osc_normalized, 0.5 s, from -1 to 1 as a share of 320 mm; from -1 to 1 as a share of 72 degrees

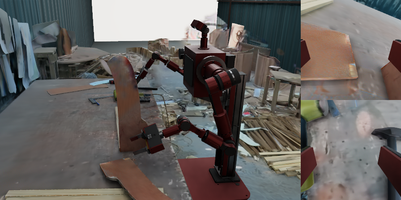R 390 -743 125, 57 -9 -82, -8 -100 6, 74. L 467 430 111, 93 0 -36, 12 -95 30, 92. Camera 510 1716 836, -9 -93 -34, -100 10 0

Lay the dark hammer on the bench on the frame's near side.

[-0.098, -0.354, -0.009, 0.060, 0.157, -0.088, -0.29, 0.000, 0.000, 0.000, 0.000, 0.000, 0.000, -0.97]
